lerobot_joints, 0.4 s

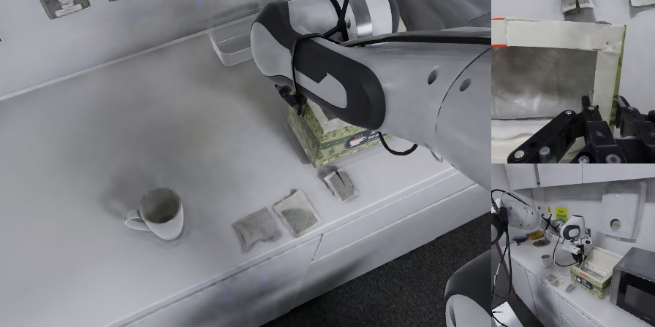R joints -7 11 0 -107 0 117 -7, 598 -73 122, -2 -2 -100, 1 100 -2, 20. Camera 178 233 785, 46 -20 -86, -40 -92 0
{"j1.pos": -6.6, "j2.pos": 11.3, "j3.pos": -0.4, "j4.pos": -106.7, "j5.pos": 0.4, "j6.pos": 116.8, "j7.pos": -7.0, "grip.pos": 22}

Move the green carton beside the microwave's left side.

{"j1.pos": -7.4, "j2.pos": 11.6, "j3.pos": -0.5, "j4.pos": -106.6, "j5.pos": 1.6, "j6.pos": 118.0, "j7.pos": -10.5, "grip.pos": 1}
